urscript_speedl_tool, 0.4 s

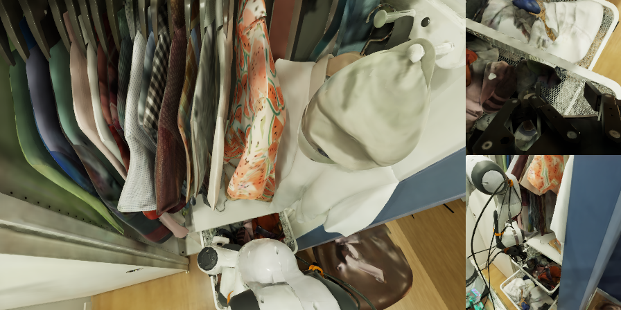R -27 1085 37, 15 99 -1, -80 12 -59, 62. Camera 1036, 0 88 48, 100 -1 0

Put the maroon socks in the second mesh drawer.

speedl(in_tool([0.000, 0.000, 0.000, 0.01, 0.00, -0.01]), a=5)
rq_move(76)
